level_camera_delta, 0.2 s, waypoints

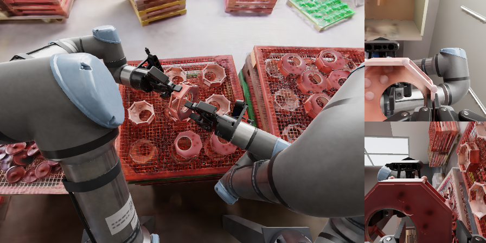R 23 520 268, -85 12 51, 11 99 -6, 67. L -10 439 293, 82 -32 -47, -27 -95 16, 5. Camera 762, 1 92 39, 100 -1 0

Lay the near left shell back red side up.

R499500500500500500499 L500500500500499500495
